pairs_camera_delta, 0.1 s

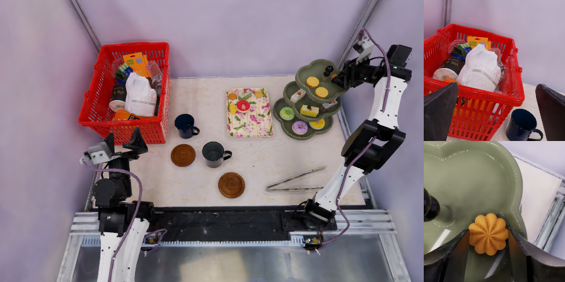R 492 -249 904, -41 -43 80, 88 -43 22, 43. L -275 -24 723, -17 -97 19, 96 -21 -21, 86. Camera 954, -4 -49 -87

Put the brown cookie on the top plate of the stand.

R: position x=-6 y=+1 z=-1 rotation rx=-0.7 ry=+0.3 rz=+0.5 grip=-6 | L: position x=+0 y=+0 z=+0
